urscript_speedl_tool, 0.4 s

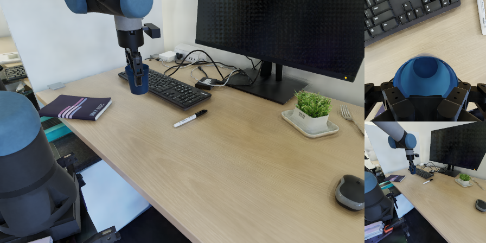R -154 293 709, -1 100 0, 38 0 -93, 65. Camera 407, -1 54 84, 100 2 0

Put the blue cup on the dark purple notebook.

speedl(in_tool([-0.331, -0.147, 0.002, 0.00, 0.00, 0.00]), a=5)
rq_move(181)
